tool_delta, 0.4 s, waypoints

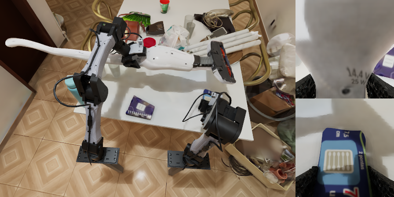R 363 821 448, 24 58 78, 95 1 -30, 76. L -52 606 579, 59 81 8, -11 17 -98, 68. Camera 838, -1 86 50, 100 1 0

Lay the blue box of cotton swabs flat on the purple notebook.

R497460453514501490498 L510503501498507499459
